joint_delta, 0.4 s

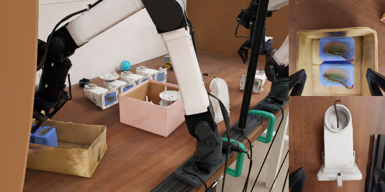R joints -30 64 42 -59 14 56, 141 -379 117, 1 -29 -96, -100 -4 0, 89. L joints 30 108 79 -37 0 2, 381 469 108, 35 20 -92, 47 -88 -1, 82. Camera -289 807 480, 61 -69 -40, -75 -66 -1

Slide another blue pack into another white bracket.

R500500500500500500501 L503500490507507507500
